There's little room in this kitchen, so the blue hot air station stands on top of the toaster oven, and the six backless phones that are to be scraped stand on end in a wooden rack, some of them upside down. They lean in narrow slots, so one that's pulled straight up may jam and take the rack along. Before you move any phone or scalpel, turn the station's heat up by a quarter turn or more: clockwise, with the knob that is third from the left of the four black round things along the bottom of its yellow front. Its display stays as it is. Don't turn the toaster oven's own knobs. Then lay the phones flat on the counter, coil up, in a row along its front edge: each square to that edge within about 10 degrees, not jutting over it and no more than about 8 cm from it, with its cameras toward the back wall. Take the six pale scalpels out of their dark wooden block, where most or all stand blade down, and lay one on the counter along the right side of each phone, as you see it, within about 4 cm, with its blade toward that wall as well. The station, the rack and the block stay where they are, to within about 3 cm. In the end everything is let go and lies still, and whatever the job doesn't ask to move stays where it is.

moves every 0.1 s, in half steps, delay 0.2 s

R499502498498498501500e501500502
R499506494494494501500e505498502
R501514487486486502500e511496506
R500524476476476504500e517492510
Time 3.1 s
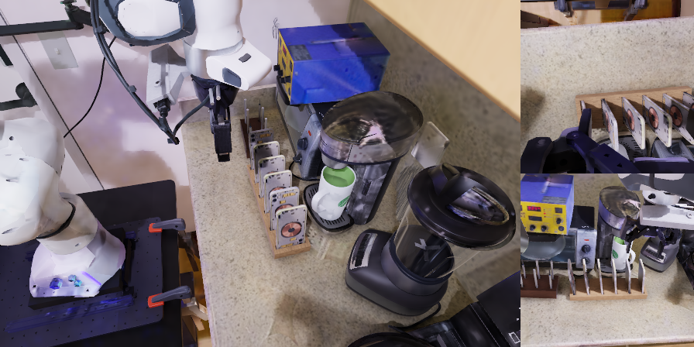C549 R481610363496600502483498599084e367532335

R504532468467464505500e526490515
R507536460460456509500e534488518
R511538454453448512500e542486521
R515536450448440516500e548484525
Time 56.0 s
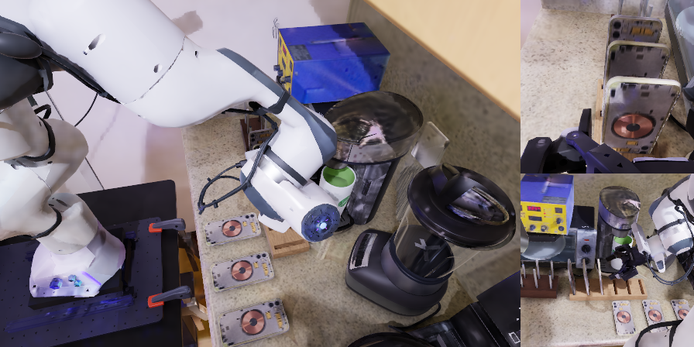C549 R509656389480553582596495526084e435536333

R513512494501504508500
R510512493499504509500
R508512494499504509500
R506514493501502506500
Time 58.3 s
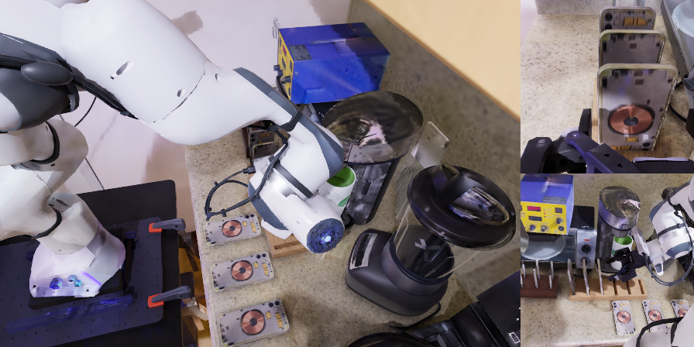C549 R511660389479550584597500524084e440540331

R497546529
R501544528
R505540526
R508534523500504496500
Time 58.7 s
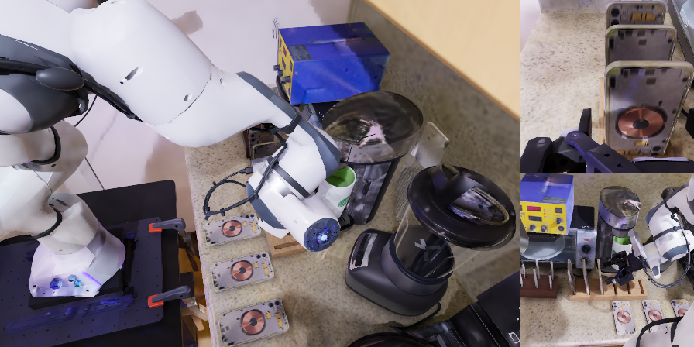C549 R508663391477550584597502525084e442541331

R509528520499504494500
R510522518499504494500
R511520515501504493500
R510518513501504493500
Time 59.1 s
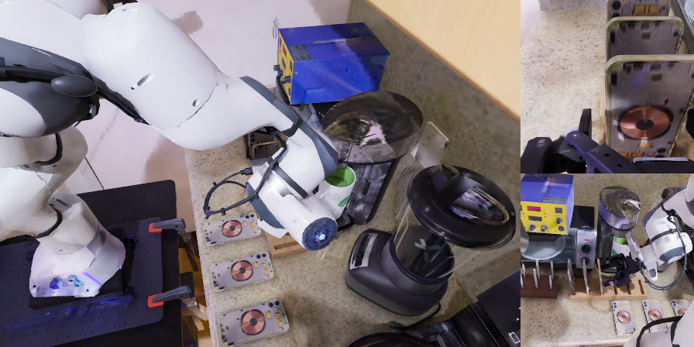C549 R508666393477550583597503525084e443542331

R510518513501504493500
R507518512501504493500
R505516511
R501510508
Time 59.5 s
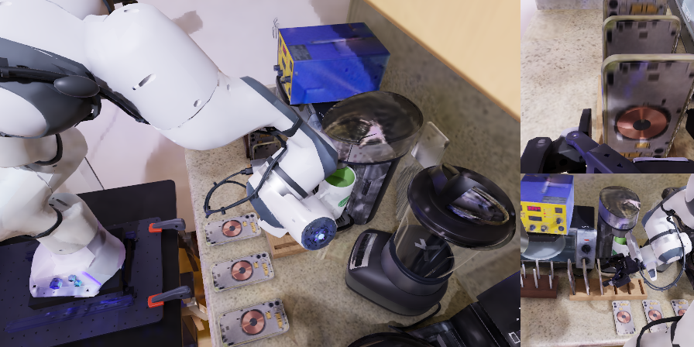C549 R508667394478551584597502524084e444542331

R502504504
R500500500
hold
R501498497500500500460
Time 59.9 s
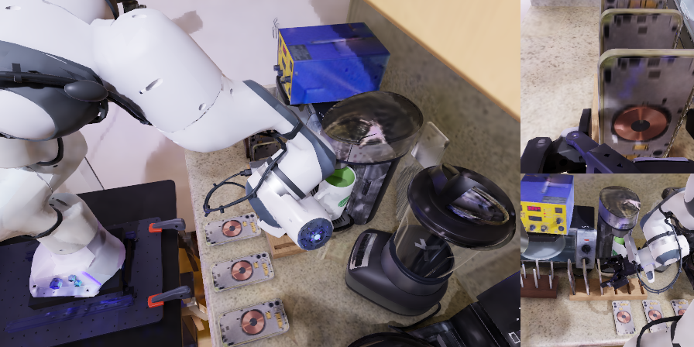C549 R509668395480551584597500523084e445543331

R501498497501500502460
R501496497503500501460
R500496496505498502460
R499494494508498503460
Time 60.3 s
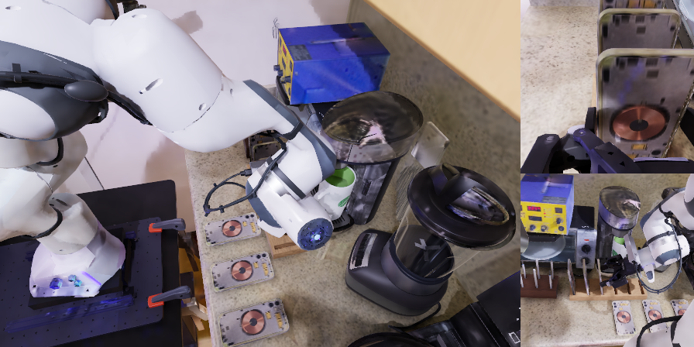C549 R509668395480551584597499523076e445543331

R501492493511498504460
R501486491513498505490
R501480491515498504490
R501468493515498504490
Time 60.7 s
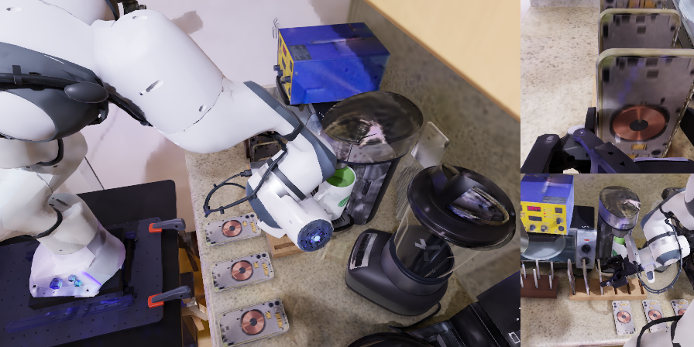C549 R509668395480550585597499523076e445543331

R502456495515498504490
R501440497512498503490
R502430499510498502490
R486428488493492490490
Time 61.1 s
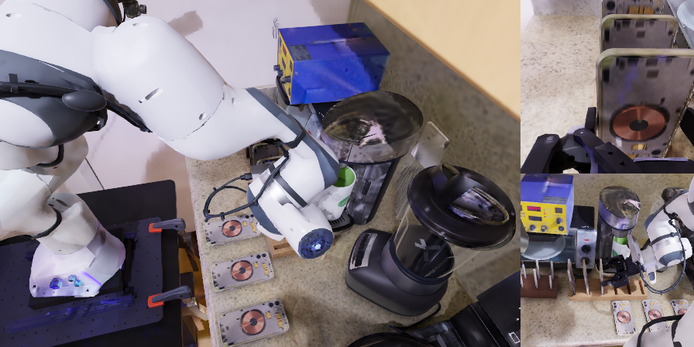C549 R509666394480545587597500523076e445544330

R472430480479486476490
R444444465464474461490
R421464453452466449490
R406484449445456443490
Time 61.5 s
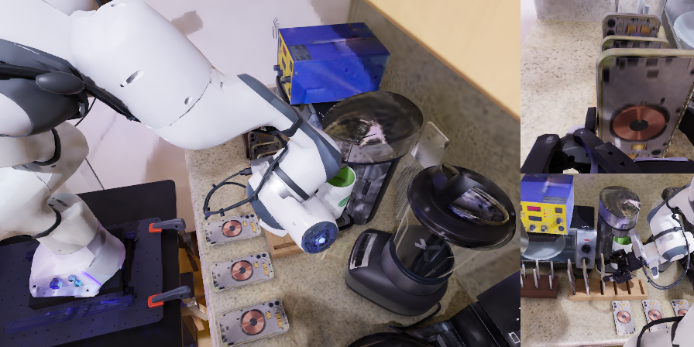C549 R509660393480548585596494527076e439540331

R399498448444450441490
R399510452444444441490
R401520453447438442490
R405528462448432444490
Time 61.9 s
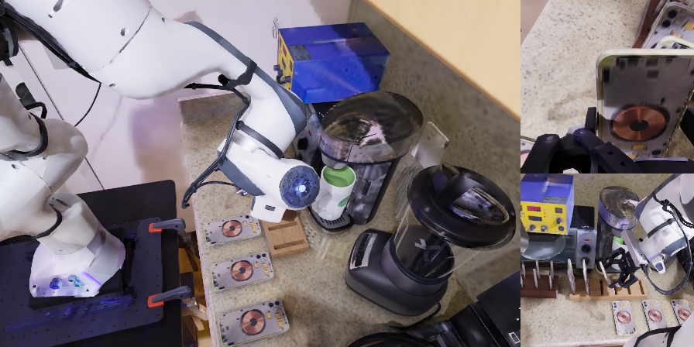C549 R498659387480572566584477550076e422531340

R411532471451428447490
R422536486452422449490
R431540497454418450490
R446542510456412454490
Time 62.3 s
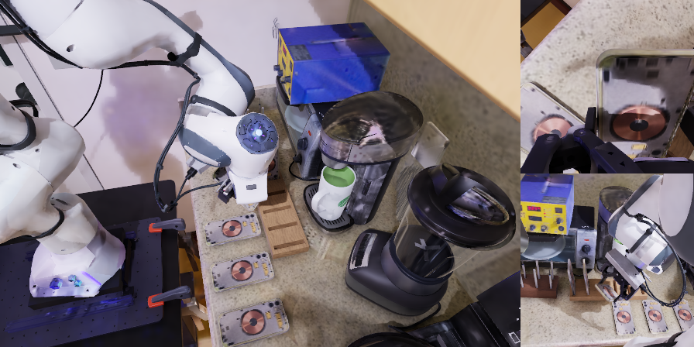C549 R485665384484590540554474580076e406527348

R456544523457410455490
R471550539461410460490
R481556552464410463490
R490564543479438476490
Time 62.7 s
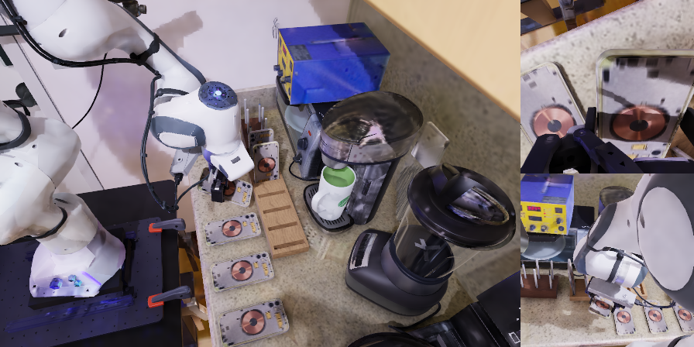C549 R475673387495599513509487599076e400527353

R498572536491468489490
R501568522501488497490
R501564517507498501490e642524445
R502552519511502504490
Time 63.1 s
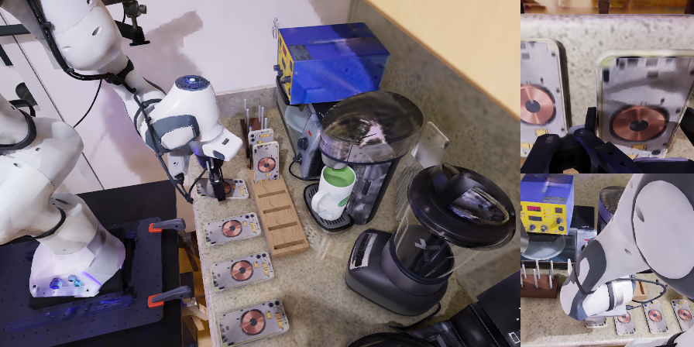C549 R472681391507600497475504597076e406528354

R504540520509504505490
R507524521506504504490
R510512522505504502490
R511504521
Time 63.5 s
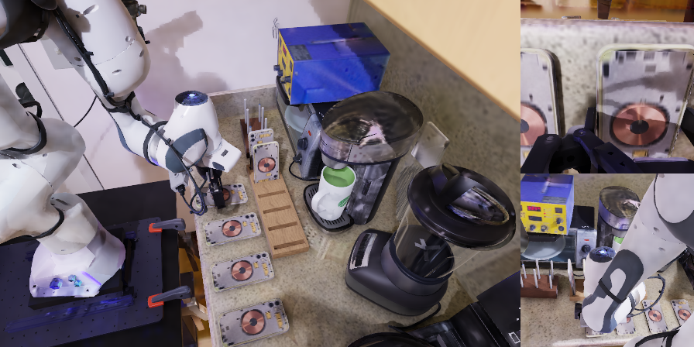C549 R470689390506600499474502596076e420530348

R512500519
R513500514
R513500514
R511500510
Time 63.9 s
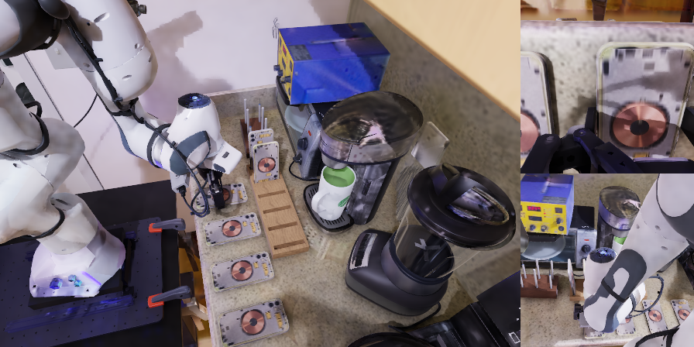C549 R470690392505600500475501597076e424531347

R509500505
R505500502
hold
hold
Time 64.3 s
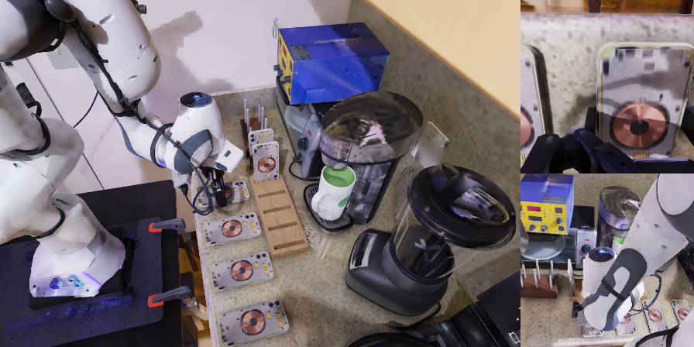C549 R471690393505600501475500597076e425532347

hold
hold
R499498498499500498514
R499498498499500498508
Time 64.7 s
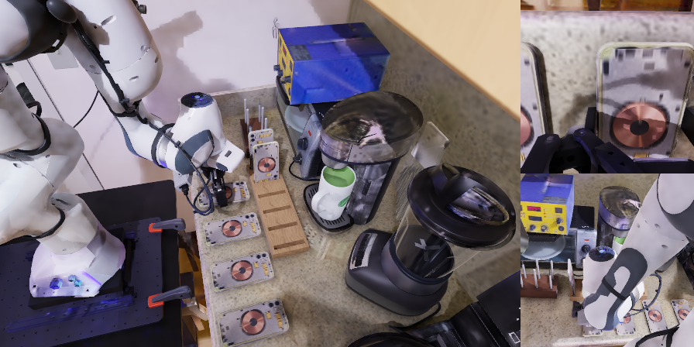C549 R472690393505600502475500597076e425532347

R499496498499500498508
R499496498
R501490497498500501500
R503486497497500503500
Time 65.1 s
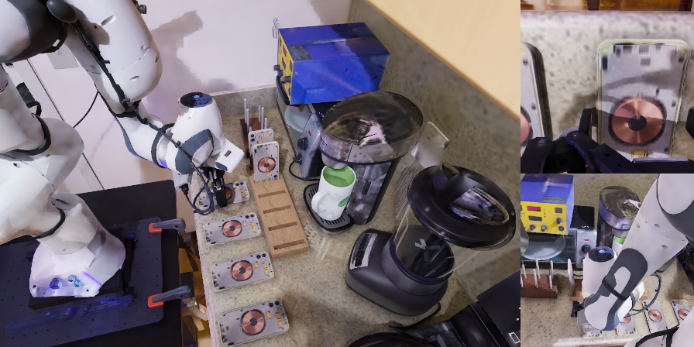C549 R472690394505600502475500597084e425532347

R507474497496498506500
R509468492493496509500
R517458488491496515500
R521450489489496520500
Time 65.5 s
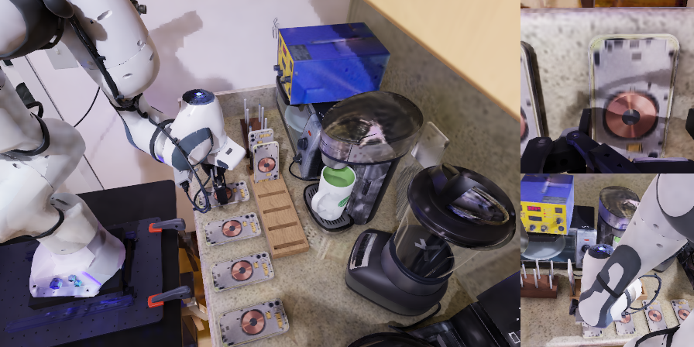C549 R472688395504600503477498597084e423531348

R516446487503506523500
R509442485518516523500
R504438479533530525500
R502432473541540528500
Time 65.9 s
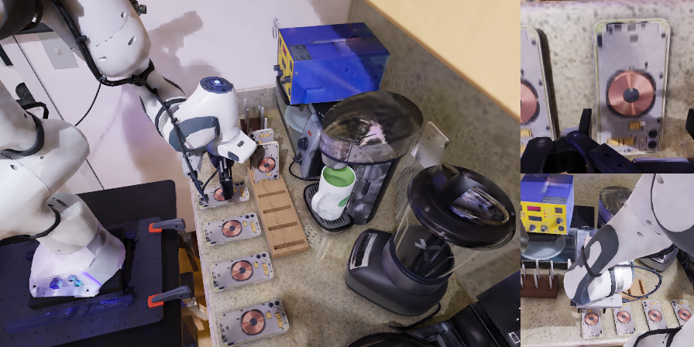C549 R475682395497600501479499598084e417529350

R508430473546546530500
R514430477547550532500
R521438484548552536500
R527446491550554540500
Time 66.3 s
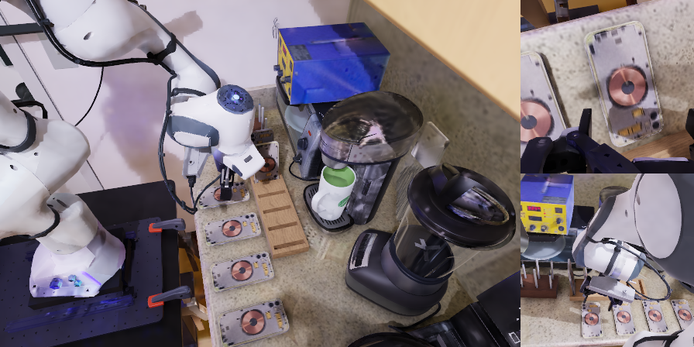C549 R477674391485597520502480598084e407528353

R536454498549554544500
R545462504549554548500
R559472516549556553500
R571480524549558557500
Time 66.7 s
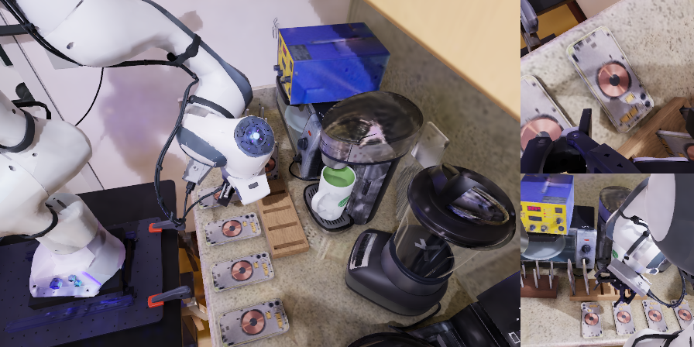C549 R481664386478586547538463585084e409528349

R585488531549556564500
R595494538550556566500
R602500545550554570500
R606504548549552573500
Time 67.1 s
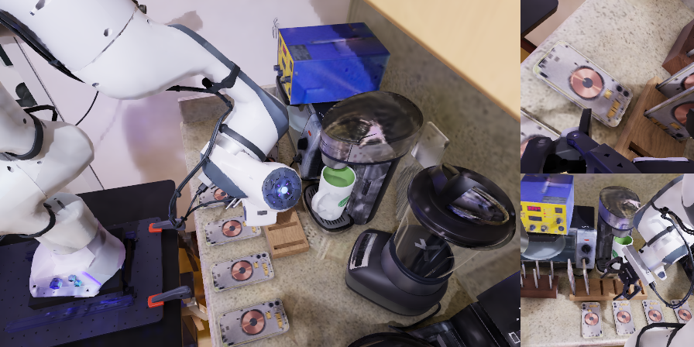C549 R489662386475571566566463565084e420530339

R592506552545546574500
R581508552543542575500
R553510558535530557500
R531510563527520536500
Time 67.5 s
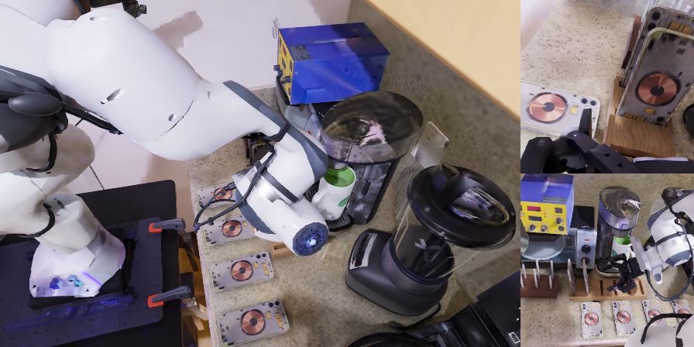C549 R502663390476550583590481538084e439540325

R517502549519510520500
R511490536513506510500
R514484522509504505500
R515480515508504503500
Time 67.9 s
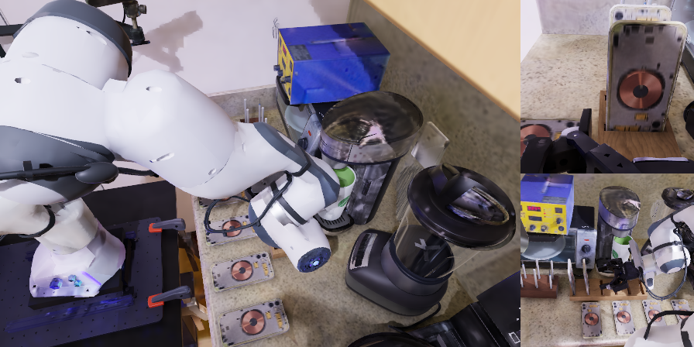C549 R506668396477534591597499525084e449551318

R513480514508504503500
R510482513507504501500
R507484512507502501500
R503488507507502501500
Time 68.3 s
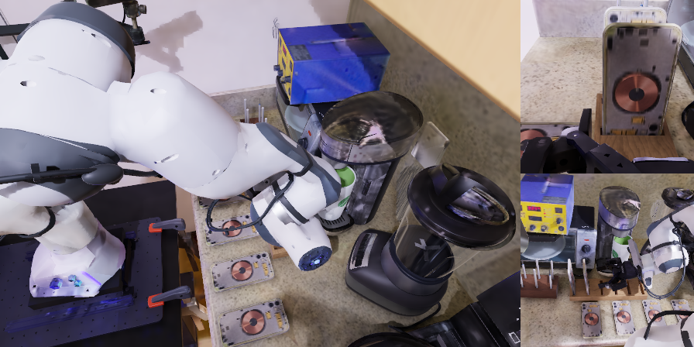C549 R507667398477533592597500524084e450551318

R502492504
hold
hold
hold
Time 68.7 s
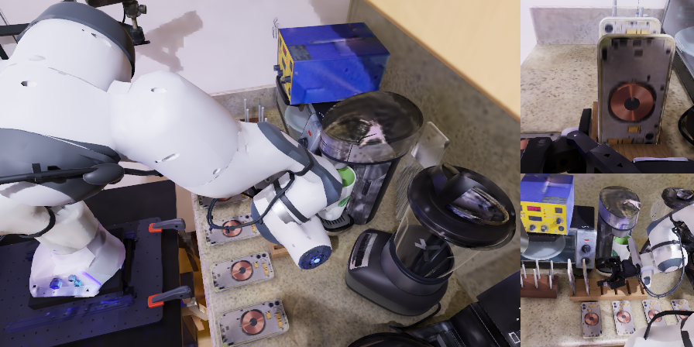C549 R508666399478530593597500524084e450552318

hold
hold
hold
hold
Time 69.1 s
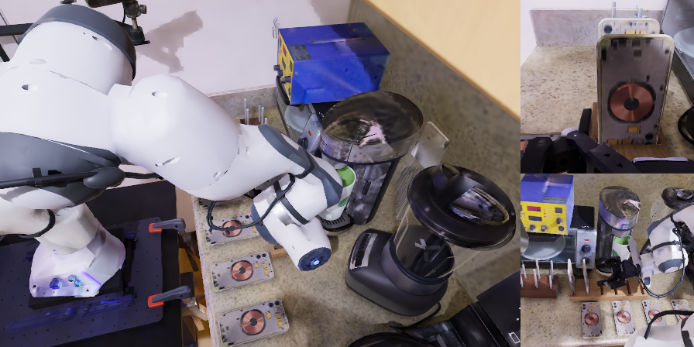C549 R508666399478529593597500523084e450552317

hold
R494508511
R490514522
R487520530
R486526534
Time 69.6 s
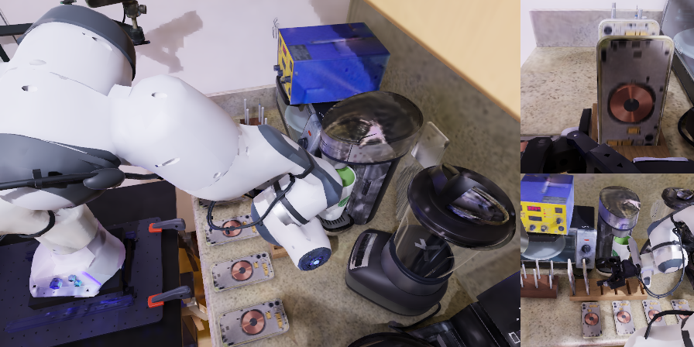C549 R508665399478529593597500523084e450552317

R486530534
R488532533492502497500
R489530529492502497500
R491526525492500497500
